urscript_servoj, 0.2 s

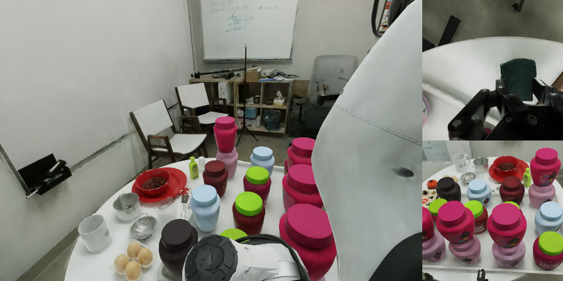R joints 43 62 -10 -101 20 159 81, 501 317 45, -1 -3 -100, 86 51 -3, 40. Camera 444 474 638, 29 -84 -46, -95 -30 -6
servoj([0.7567, 1.0789, -0.1688, -1.7613, 0.3467, 2.7715, 1.4055])
rq_move(133)

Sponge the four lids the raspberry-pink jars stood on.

servoj([0.7246, 1.1468, -0.1418, -1.6916, 0.3642, 2.7986, 1.3979])
rq_move(253)
